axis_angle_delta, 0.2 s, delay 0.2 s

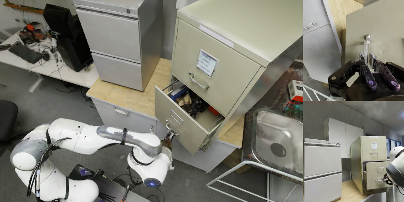R 521 -262 223, 89 8 -45, 46 -23 86, 12. Camera 98 -350 1105, 52 25 -81, 43 -90 -1

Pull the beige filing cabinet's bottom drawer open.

position: -6.6 3.3 0.1; rotation: 0.70 0.50 0.51 7.4; gripper: 0.0
